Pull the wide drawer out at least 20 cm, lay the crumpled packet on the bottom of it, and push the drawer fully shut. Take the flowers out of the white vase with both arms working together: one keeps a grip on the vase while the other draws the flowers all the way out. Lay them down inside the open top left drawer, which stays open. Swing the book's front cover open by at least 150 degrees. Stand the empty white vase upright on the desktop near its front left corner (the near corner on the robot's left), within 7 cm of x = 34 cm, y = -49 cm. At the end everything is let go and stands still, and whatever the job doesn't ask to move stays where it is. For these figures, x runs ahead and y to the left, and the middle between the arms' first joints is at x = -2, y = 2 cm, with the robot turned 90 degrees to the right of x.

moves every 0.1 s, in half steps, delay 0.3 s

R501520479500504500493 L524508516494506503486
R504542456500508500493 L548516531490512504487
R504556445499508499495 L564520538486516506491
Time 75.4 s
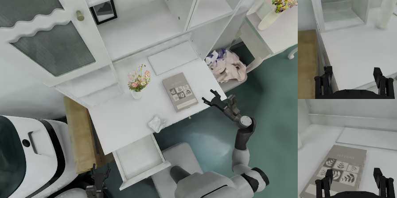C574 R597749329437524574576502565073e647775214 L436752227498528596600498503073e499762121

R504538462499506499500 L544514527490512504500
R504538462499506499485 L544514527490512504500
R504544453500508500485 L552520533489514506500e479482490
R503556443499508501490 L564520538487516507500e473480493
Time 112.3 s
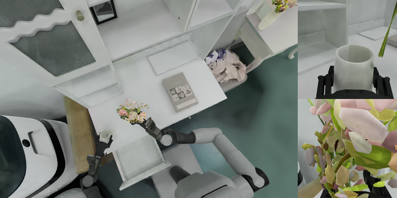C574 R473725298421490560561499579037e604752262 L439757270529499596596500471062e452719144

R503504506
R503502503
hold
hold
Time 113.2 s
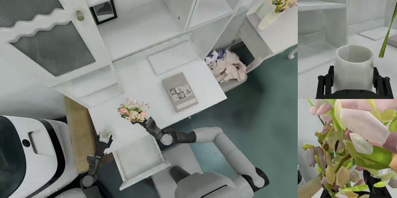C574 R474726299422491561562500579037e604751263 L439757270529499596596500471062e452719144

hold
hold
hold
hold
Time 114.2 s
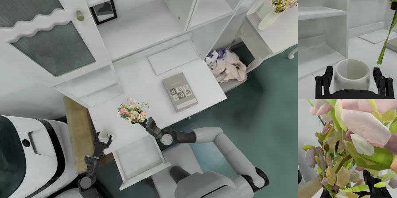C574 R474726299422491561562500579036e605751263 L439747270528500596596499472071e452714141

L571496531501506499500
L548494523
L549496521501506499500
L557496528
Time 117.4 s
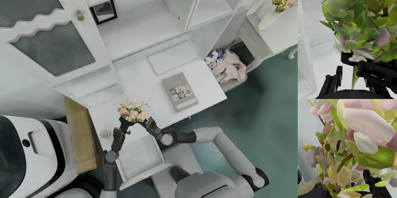C574 R474726299422491561562500579036e605751263 L478738301536500593593500464038e452731159

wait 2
R500502500500500500525
R500502500500500500525
R500502500500500500521
R500502500500500500506 L493504501
L493504501
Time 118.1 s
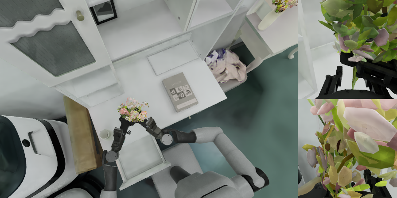C574 R474726299422491561562500579038e605751263 L478738301535500594594500465038e452731159

L496502501
hold
hold
hold
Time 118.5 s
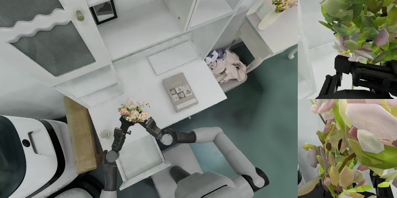C574 R474726299421491561562500579060e605752263 L479738301536499593593500464038e452731159

R524502482
R547502465
R558506453
R537502469
R534504469 L513502473497504508490
R548504463 L527504445496508516490
R557506455 L533506431496510518490
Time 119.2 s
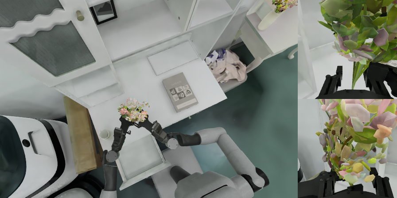C574 R482727293422491561562500579060e612755263 L479738301536499593593500464038e452730158

R538504470 L523506452496506513490
R542508480496502501500e530520482 L524506453496506513490
R558514487493506501500e541524476 L530506442496508516490
R568516486492508500500 L531506432496510518490
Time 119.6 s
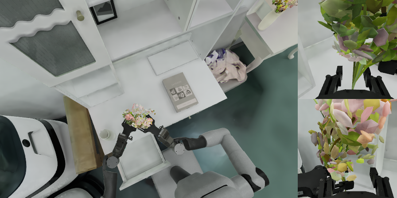C574 R491728286422491561562500579060e619757261 L483738292540505592591508460038e452724151

R547508490494506500500 L521504453497506514490
R544512507492506503500 L521506453497506514490
R555520524487512504500 L528508441494508517490
R565524531484514504500 L531512432493510521490
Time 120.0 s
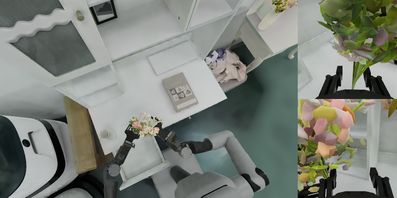C574 R501730283424493565564503576060e627761257 L489739281543512589588517455038e452715143

R541514518490508504500 L521508453496506513490
R542514523490510504500e528514475 L516516456496506513490
R552520530487512504500e533516468 L517524446494510520490
R564526538484516504500 L518528439494512523490
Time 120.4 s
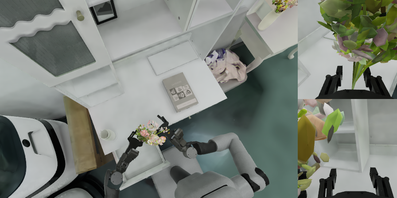C574 R512734286429497570569511571060e634763254 L493741271546520587583526450038e454706136

R540516526489510503500 L511518460496506513490
R540516523489510503500 L506526466494506514490e510460493
R554520531486512506500 L503538460494508520490e511456494
R564524538484514504500 L501546453494510523490
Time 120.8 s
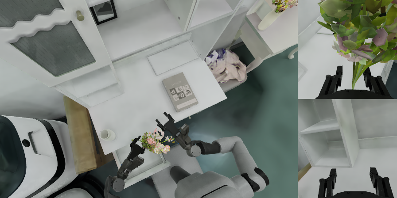C574 R521738292435501576574519564060e641765249 L496745261548528583576534445038e457697131

R540514526492510503500e518510473 L503528469496506513490
R538514524490510504489e516512468 L497532475496506513490
R551522528484512504489 L493546470494510520490
R564524538484516504492 L490556465493510521490
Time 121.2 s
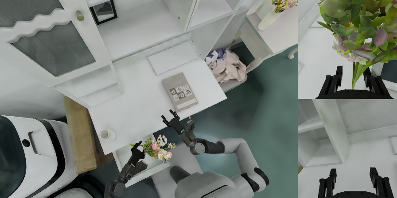C574 R531742298441507580579527556060e647765246 L497752253548537579568542439038e459690129

R541512524492510503500 L493534476496504513490
R541514524490510504500 L490536479496504513490
R552520530486512506500e520506469 L490550473496510518490
R564524538484516504500e521506465 L487558467493510521490
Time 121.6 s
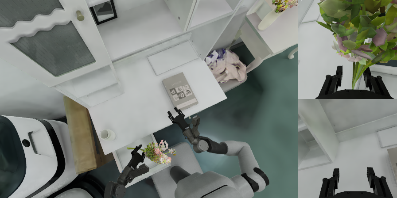C574 R540746303447513584582534547050e651766241 L496760248548546575558548434038e460688129

R541516524490510501500 L492536480494504511490
R541514524492510503500 L492536480496504513490
R552520530486512506500 L487550473496508518490
R562524537484516504500 L486560466493510521490
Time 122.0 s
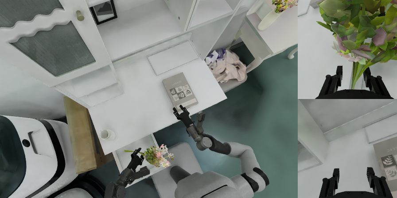C574 R549750308453519586584540537050e654767237 L494769243546553571548553430038e460688130

R541512524492510503500e506504480 L492538480496506513490
R541514524492510503500e504506476 L492540489493506510490
R552522530484512504500 L487556487489510514490
R564524538484516504500 L484566487484512516490
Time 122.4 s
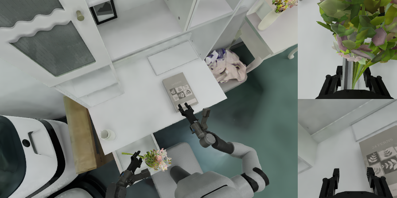C574 R559754314460525588585545526050e658766234 L492779238542562567537556425037e459688131

R544514527492510503500 L490540493492508508490
R542516526490510501500 L492536506490506504490
R552520530486512503500e500506483 L486550511483510506490
R564524538484516504500e497508480 L484558518480512506490
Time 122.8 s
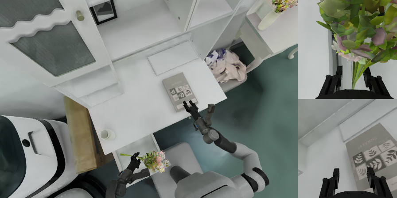C574 R567758319465532588585549516050e660766231 L489789235540570559527553419037e457693132

R541516524490510504500 L489534514489506503490
R541514524492510503500 L490532518489506503490
R551522528487512504500 L484550516483510506490
R565526537484516504500 L483556525482510504490
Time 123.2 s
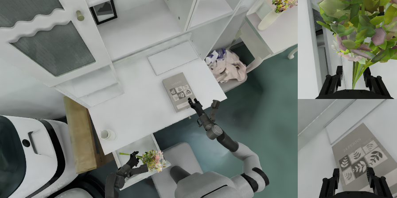C574 R578763326472540587585553503050e661766228 L487799236541578547519543412037e454707136

R542516526490510501500 L489532520489504503490
R537522523490510501500e487508496 L490530518496504504490
R542538526484514504500e482512496 L487544510492508508490
R551546528480518506500 L489554508490508507490
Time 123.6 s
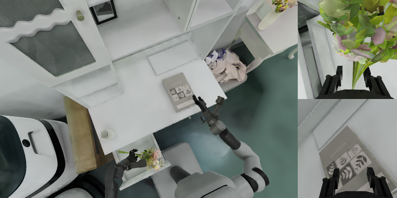C574 R587767331478547586583555492050e661766228 L484809239541584534511533406037e453721142

R534556520483516506500 L490550510493506507490
R517564511486514506500 L492548506494506508490
R507574504484512504500 L493546504496508510490
R501546501489508503500 L497528503497504506490
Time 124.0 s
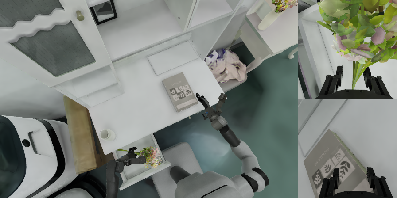C574 R595774335484555582581556479050e659768227 L482817240538588529506529404037e454728147

R500516500e484508496 L494534503497504506490e511530511
L489544503496506510490e513536516
L496546501496506507490
L499536501499506510490
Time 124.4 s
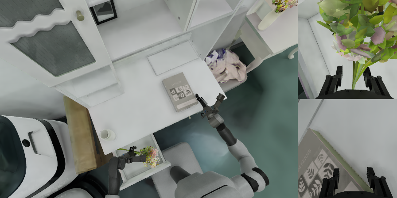C574 R597786337489562578577555467050e655770226 L480827241533591524499526403037e455735152

L499530499500504511490
L504524499501502510490
L506518497500502506490
L506514497500502506490
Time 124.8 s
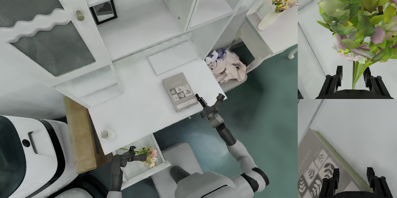C574 R597786337489562578576555467050e654770226 L478835242528594521494524403037e457740154

L501512499500502506490
L506512497501502504490
L504510499501502504490
L504510496500502506490
